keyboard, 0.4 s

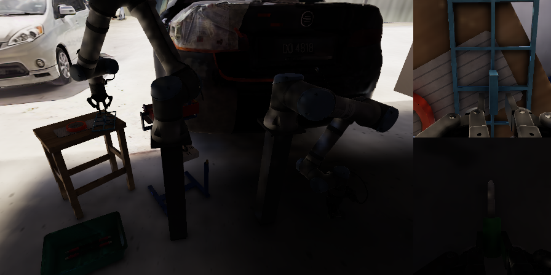R 704 1038 955, 9 100 0, 0 0 -100, 20. L -583 536 1243, 0 100 0, 96 0 28, 24. Camera 1096, 0 49 87, 100 0 0

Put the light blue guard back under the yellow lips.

R> x20 L> a1 f21 x1
